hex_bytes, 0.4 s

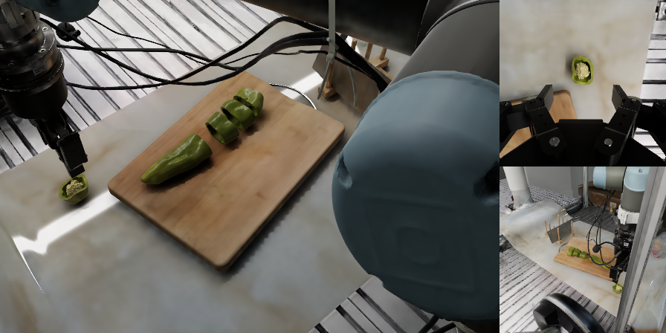R -259 616 479, 0 100 0, -65 1 76, 71. Camera 712, 1 80 60, 100 -1 0

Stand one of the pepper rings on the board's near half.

7FD8008128008008002C6
